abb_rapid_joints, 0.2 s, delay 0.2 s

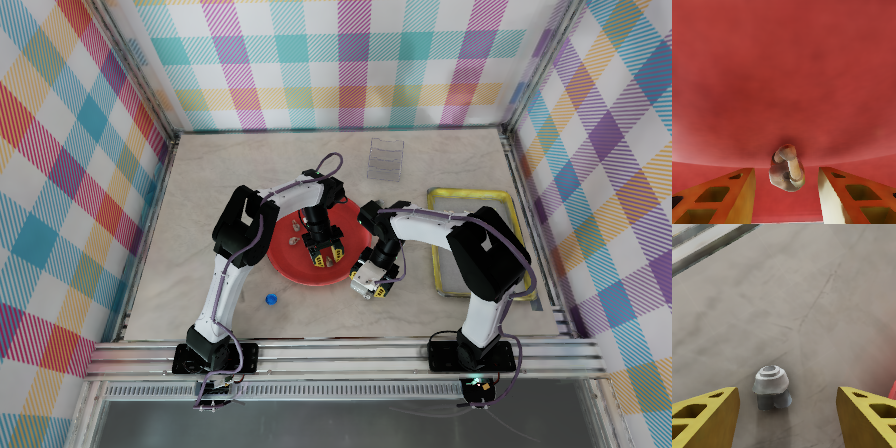R joints 38 104 61 -53 -30 -112, 171 -67 45, -38 33 -86, 54 84 8, 51. L joints -36 131 97 -73 25 -51, 254 34 23, -47 -18 -86, 34 -94 2, 33. Camera -168 -3 946, 50 2 -86, -1 -100 -2
T_ROB_R: MoveAbsJ [38.3,103.9,61.0,-53.1,-29.6,-111.6], vmax, fine, tool0;
T_ROB_R: g_MoveTo 51.2;
T_ROB_L: MoveAbsJ [-35.9,131.5,97.4,-73.2,25.2,-51.2], vmax, fine, tool0;
T_ROB_L: g_MoveTo 33.1;

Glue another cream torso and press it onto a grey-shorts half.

T_ROB_R: MoveAbsJ [38.5,107.5,61.2,-53.1,-29.0,-113.2], vmax, fine, tool0;
T_ROB_R: g_MoveTo 52.3;
T_ROB_L: MoveAbsJ [-35.9,131.5,97.5,-73.3,25.1,-51.2], vmax, fine, tool0;
T_ROB_L: g_MoveTo 0.0;
